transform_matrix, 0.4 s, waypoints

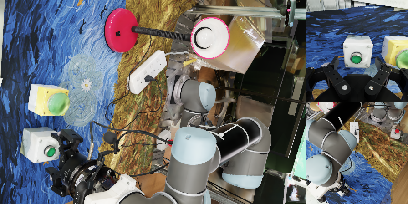R 708 163 86, -12 0 -99, -2 -100 0, 82. Camera 1089 -106 623, -81 15 -56, -58 -19 79
matrix: 0.992 -0.023 -0.123 0.708 -0.022 -1.000 0.004 0.163 -0.123 -0.002 -0.992 0.086; gripper: 0.082

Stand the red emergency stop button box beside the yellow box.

matrix: 0.993 0.086 -0.086 0.534 0.087 -0.996 0.002 0.182 -0.086 -0.009 -0.996 0.126
